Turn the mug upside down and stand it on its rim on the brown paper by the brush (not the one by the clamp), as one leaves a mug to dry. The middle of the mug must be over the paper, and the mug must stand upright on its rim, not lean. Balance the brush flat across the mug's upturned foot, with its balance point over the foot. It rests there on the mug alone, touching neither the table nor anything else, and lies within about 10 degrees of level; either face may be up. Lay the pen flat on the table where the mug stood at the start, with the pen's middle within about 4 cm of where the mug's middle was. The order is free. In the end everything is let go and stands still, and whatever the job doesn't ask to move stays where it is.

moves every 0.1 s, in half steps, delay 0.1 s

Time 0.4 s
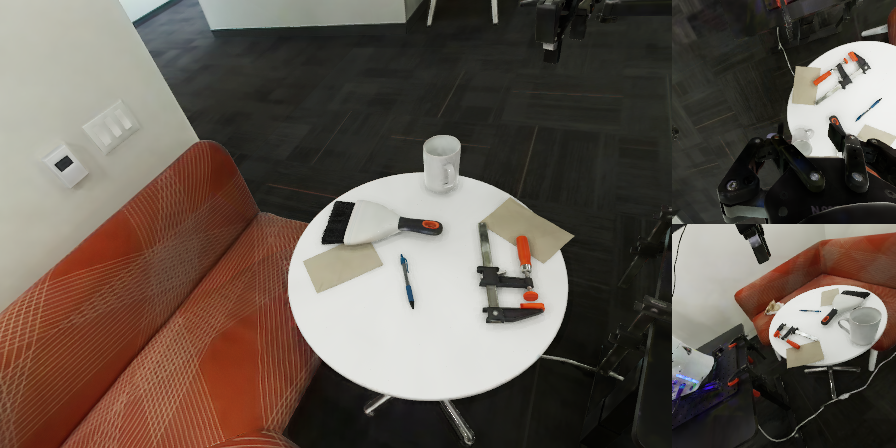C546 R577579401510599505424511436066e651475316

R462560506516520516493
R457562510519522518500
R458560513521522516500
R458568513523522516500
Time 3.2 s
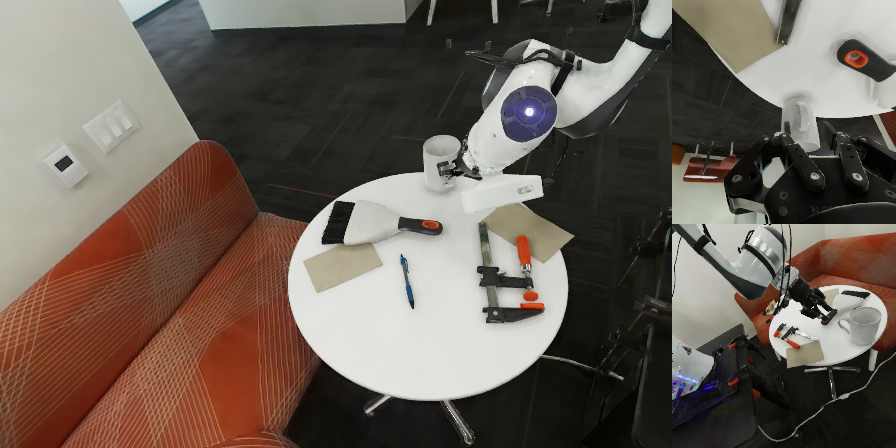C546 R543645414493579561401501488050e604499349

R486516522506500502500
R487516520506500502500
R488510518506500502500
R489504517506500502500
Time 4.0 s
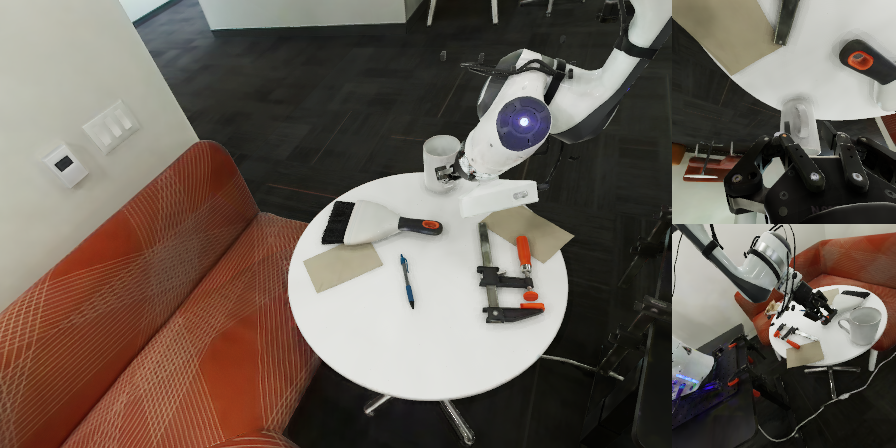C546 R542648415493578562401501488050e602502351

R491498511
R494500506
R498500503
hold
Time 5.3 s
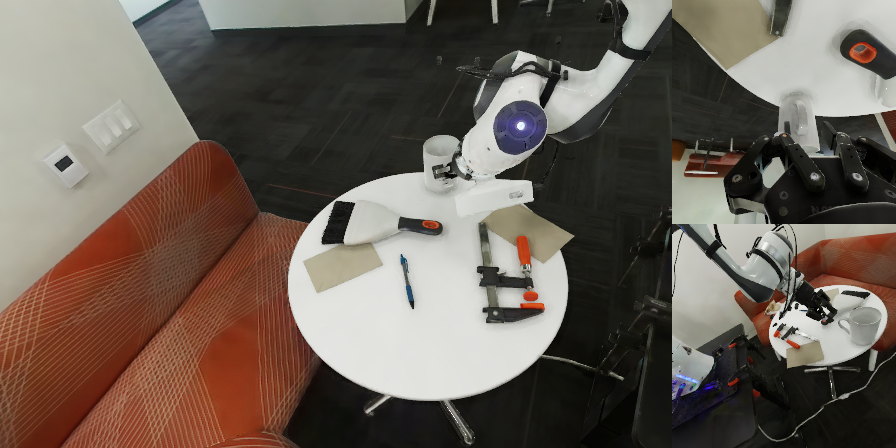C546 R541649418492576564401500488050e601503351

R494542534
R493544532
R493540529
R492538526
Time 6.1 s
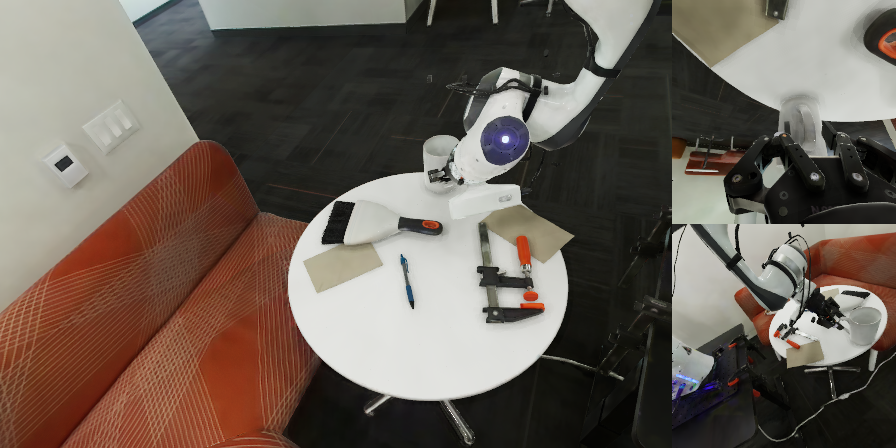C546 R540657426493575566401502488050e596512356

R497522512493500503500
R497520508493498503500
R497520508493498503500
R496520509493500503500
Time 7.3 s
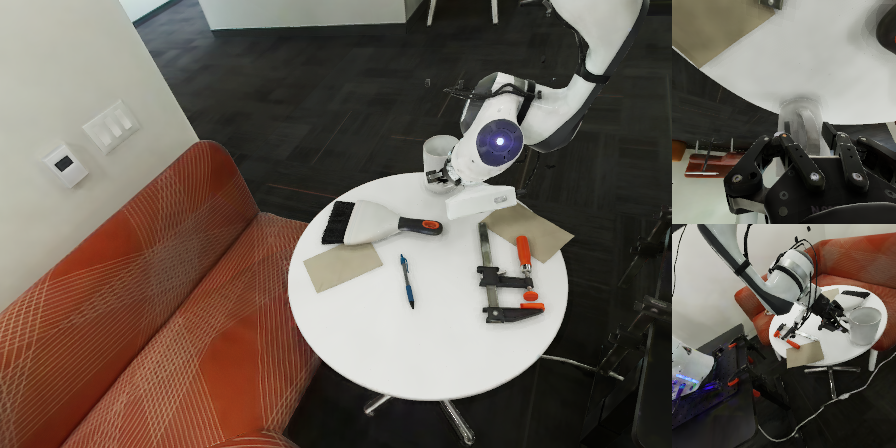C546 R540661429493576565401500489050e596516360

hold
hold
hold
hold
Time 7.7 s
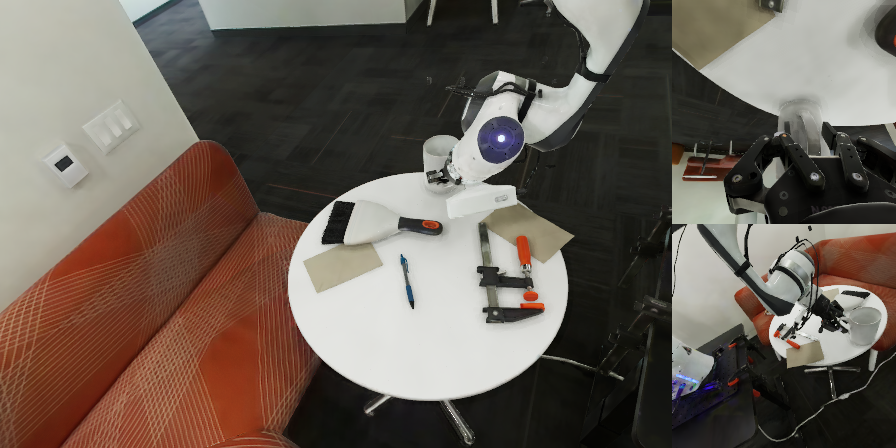C546 R540662429492577564401500488050e597516361

hold
hold
hold
R500500500500502500460
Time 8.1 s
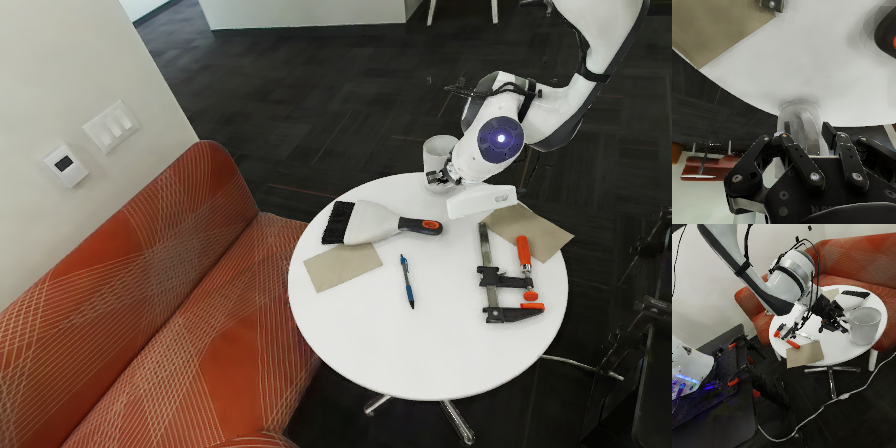C546 R539662429492577563401500488050e597516361

R500500500500502500460
R500500500500502500460
R500500500500502500464
R500500500500502500472
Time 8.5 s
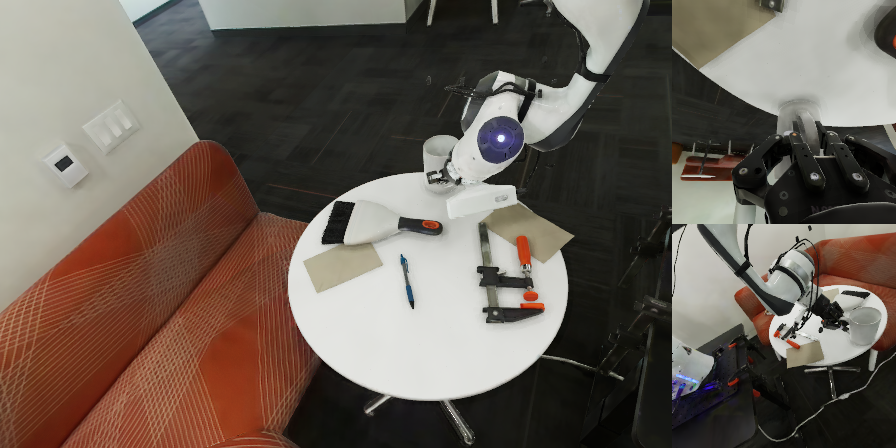C546 R539662429492577563401500488028e597516361

R500500500500502500482
R500500500500502500486
R500500500500500500486
R500500500500500500486
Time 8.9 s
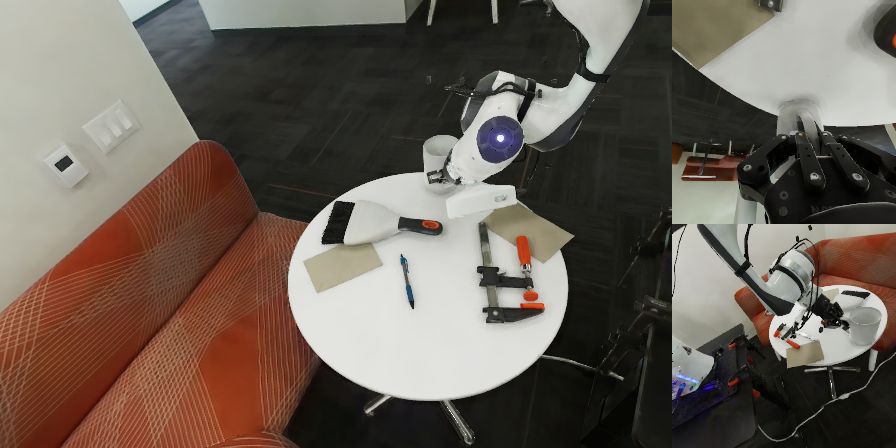C546 R539662429492577563401500488015e597516361

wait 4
R499492497496502499490
R497484493493502500490
R494464491484506499490
R493446488475506498490
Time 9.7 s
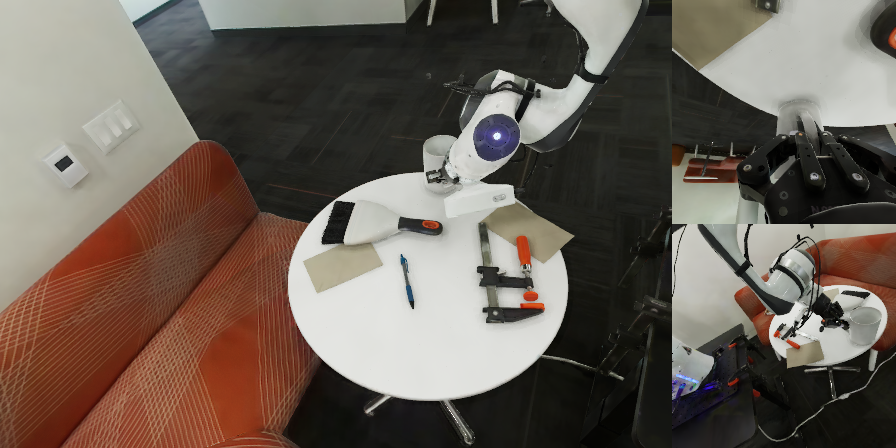C546 R539661429494578562401500490015e597515361

R491426489465510498490
R489414491460514499490
R491416492457516500490
R493422488457516500490
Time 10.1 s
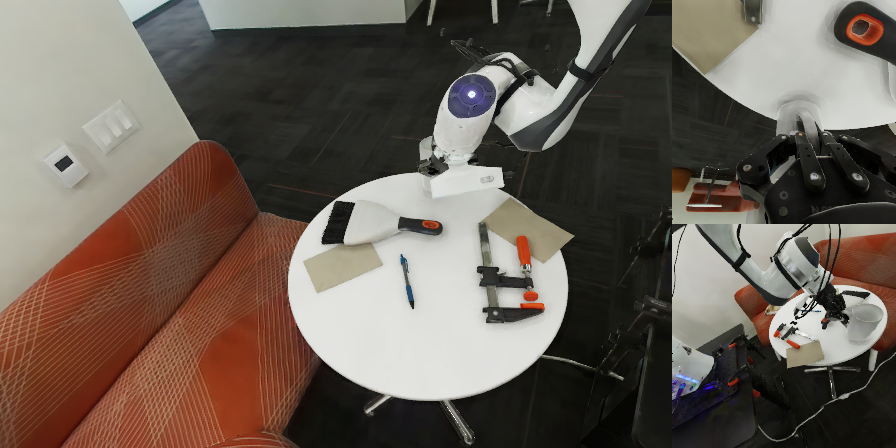C546 R535656427499589546400500498015e602513363

R499434487457518500490
R500444486456518497490
R495450489455520499490
R490452493454520501490
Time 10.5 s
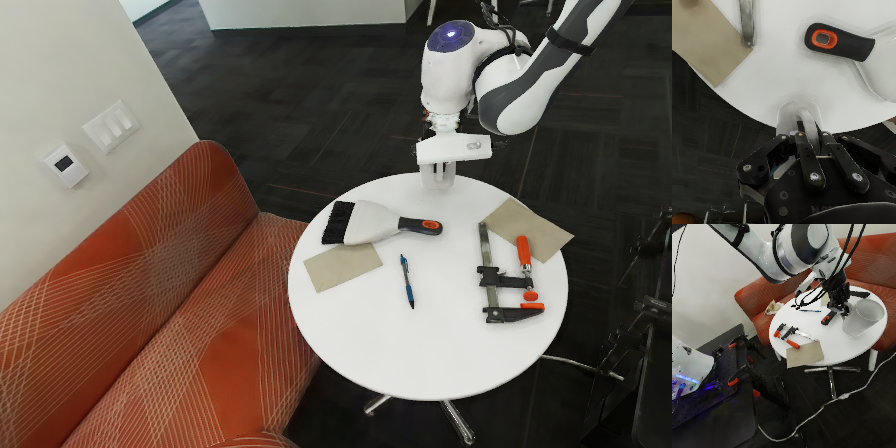C546 R534650426500597525400498507015e609510367

R486460500455520503490
R482468502453520505490
R481478504452520507490
R481482504451520508490
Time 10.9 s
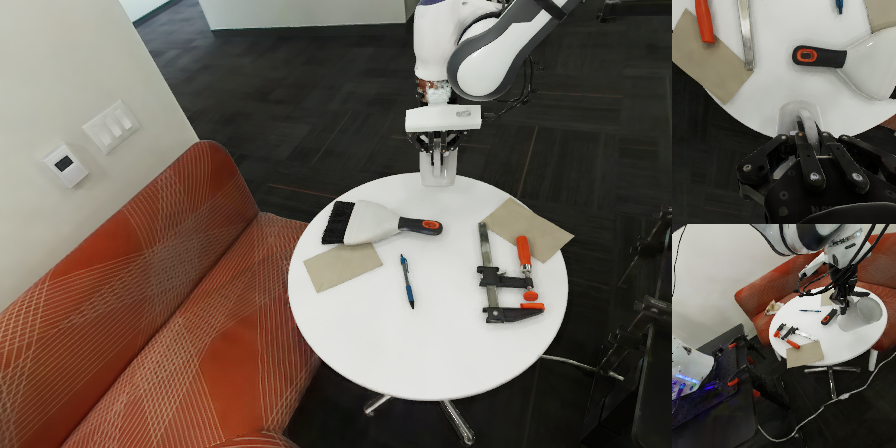C546 R532644425499600499402499520015e617512374

R481486504452522511490
R479488506451522513490
R482492505451522515490
R482492505450520517490
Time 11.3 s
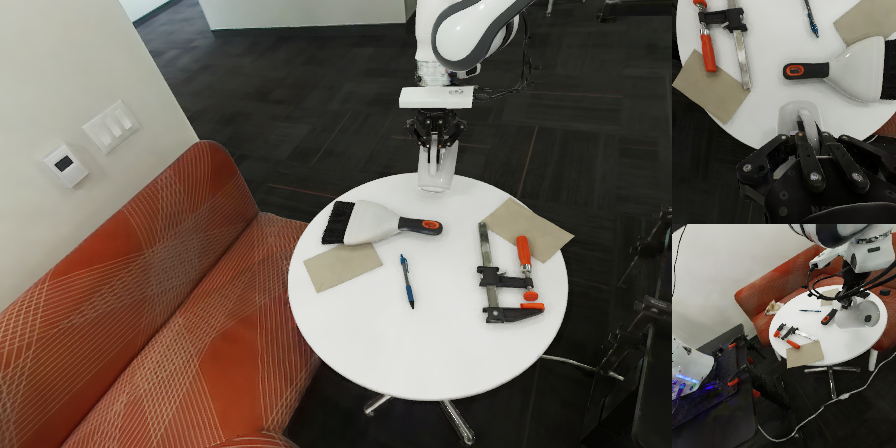C546 R530643425491597475405499532015e621520381

R482494505450520517490e518574541
R482494505451520520490e516578537
R482494505453520519490
R484494502455518520490
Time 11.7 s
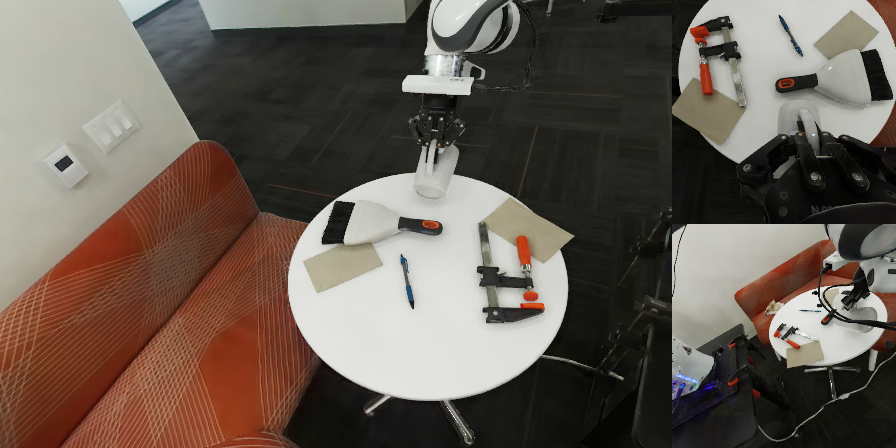C546 R530645426480588458409499542015e624529386

R487492501459516518490
R488490499462516518490
R489498498467512517490
R491502496472510513490
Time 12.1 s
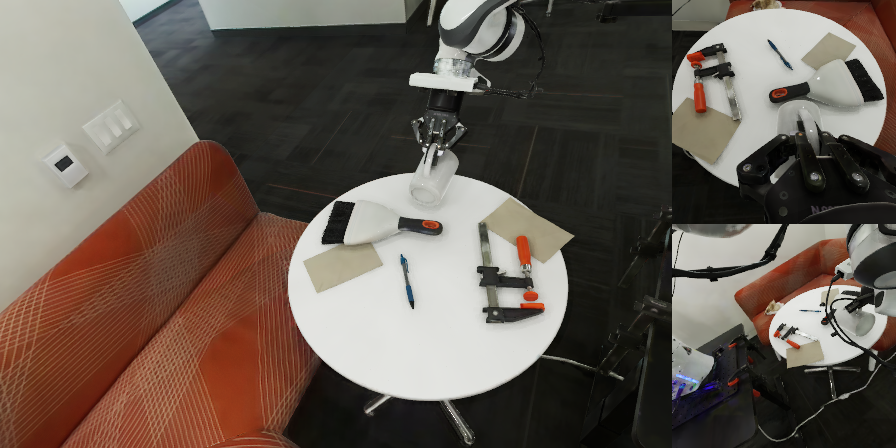C546 R529648428465575444414499552015e628540391

R490498493477506509490
R491496492484502506490
R489492491488500504490
R492490490490498501490
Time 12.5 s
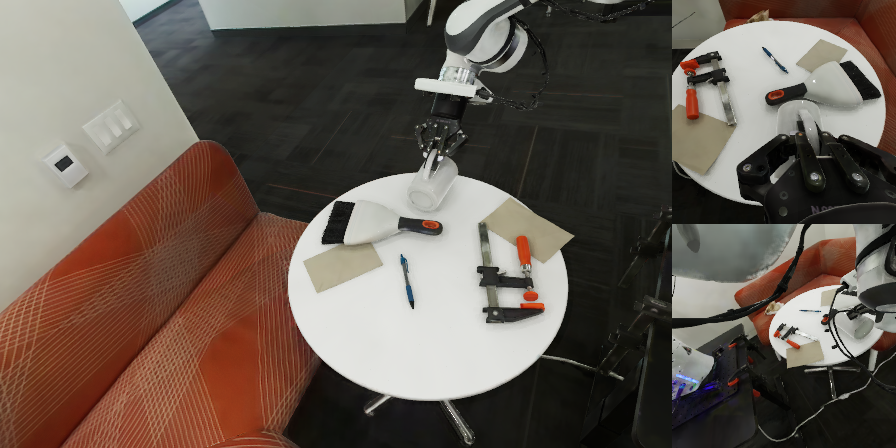C546 R528652428459569440417499556015e629547392

R493490488490498501490
R495490489493498500490
R495496489493496500490
R496500488494496498490
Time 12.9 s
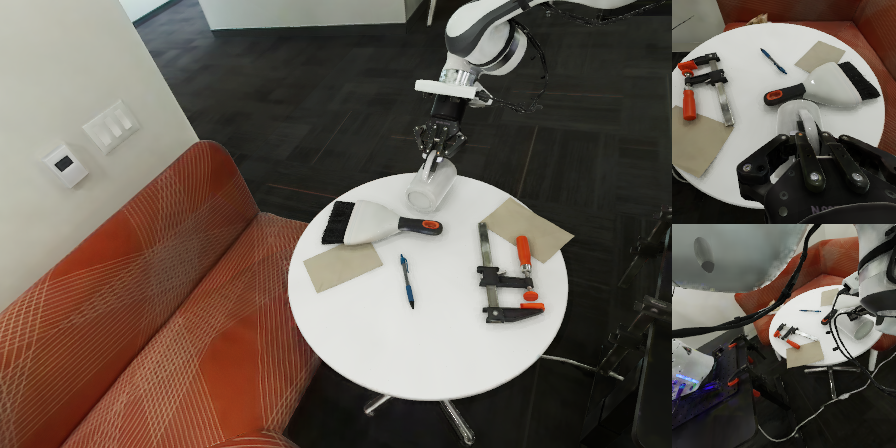C546 R528653429458567439417498556015e629549393

R496500488494496498490
R496500488495496497490
R494500487
R496500485
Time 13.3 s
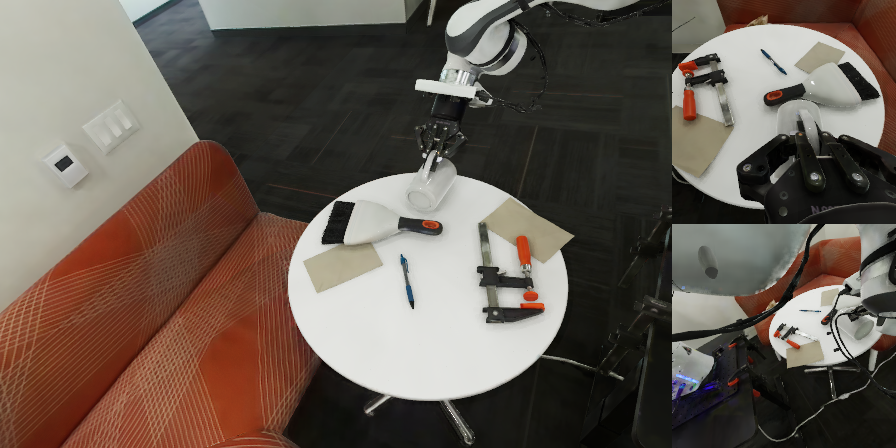C546 R528653429457566439417499556015e629550393

R496500485
R496500485
R497500486
R499500490
R503500495
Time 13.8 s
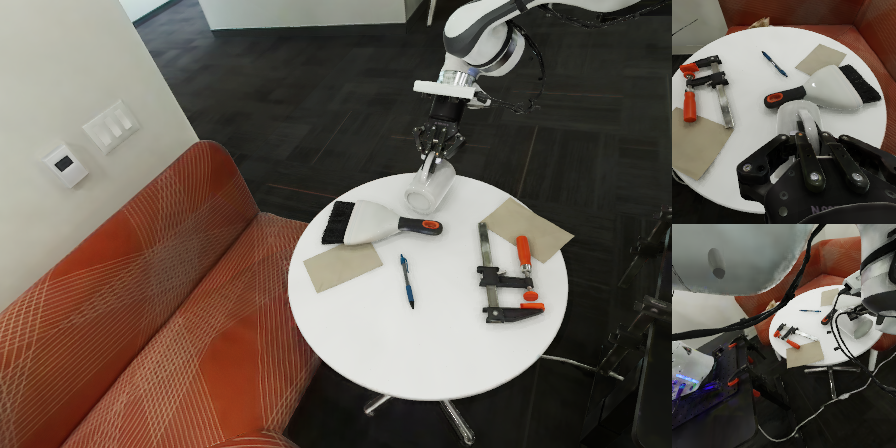C546 R527653428458566437416499555015e628550393

R506500499
R506500502
R506500502
R506500502
R506500502
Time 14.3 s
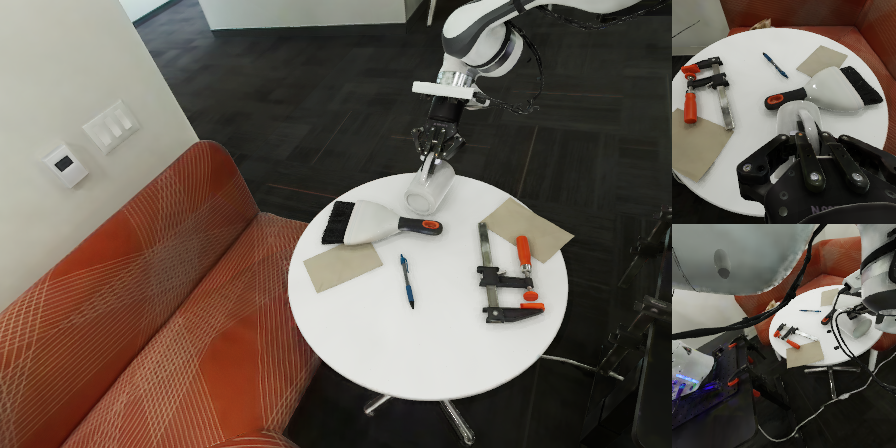C546 R527653427459565437416500554015e628551392

R506500502
R506500502
R504500501
R503500502
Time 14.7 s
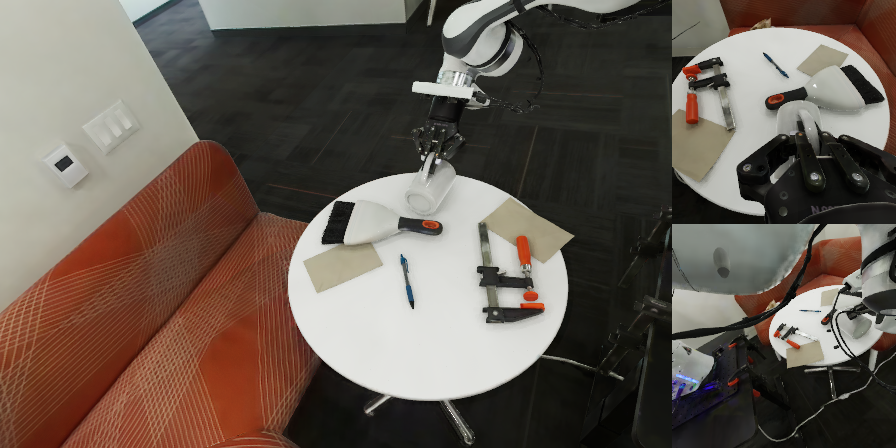C546 R527653427459565436416501555015e628551392

R503500502502500501514
R503500502502500501513
R503500502502500501513
hold
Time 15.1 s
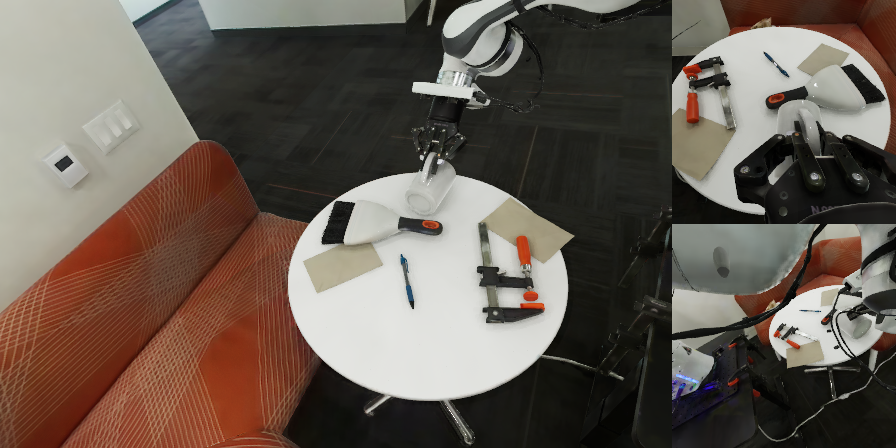C546 R527653427460566437416501554025e628551392

hold
hold
hold
hold
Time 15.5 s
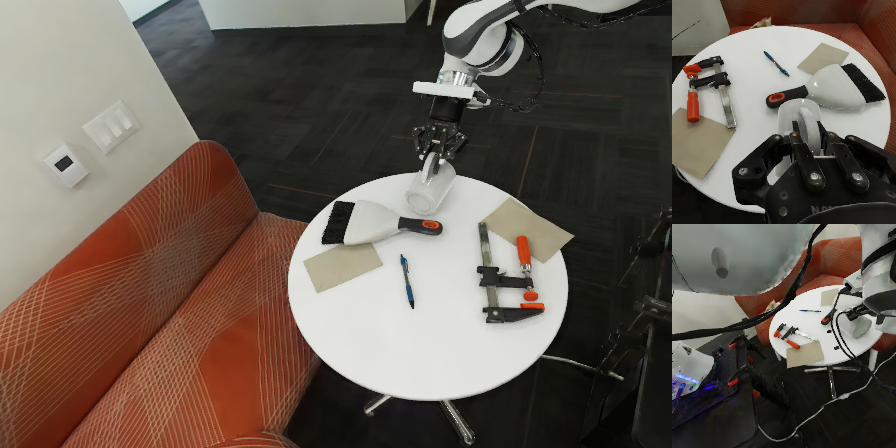C546 R528653427459566437416501555028e628551392

hold
R498498496
R498498496
R497498498504500498500
R495496497508500496500
R497494498517500489500
R501494498526500483500
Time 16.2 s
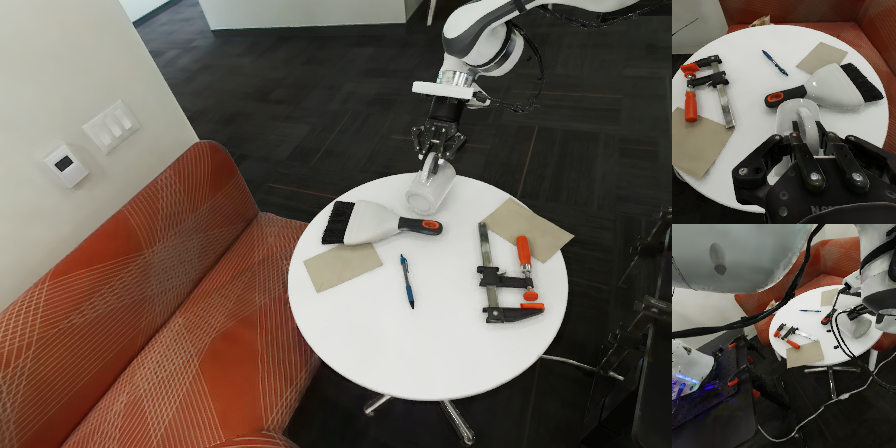C546 R527653428459567438416500555028e628549392

R507492497534500475500
R513492499541500467500
R516492498544500462500
R517492497547500462500
